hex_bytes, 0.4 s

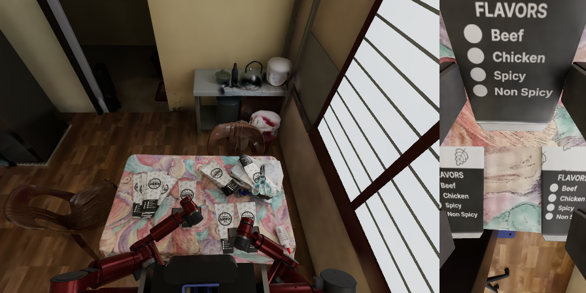R 133 1181 355, 0 100 3, 100 0 7, 73. L -159 1204 467, -8 99 6, 99 7 10, 63. Camera 1258, 2 76 64, 100 -2 0

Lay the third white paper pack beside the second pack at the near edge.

80080080080080080014135EB369127497B781B3C8
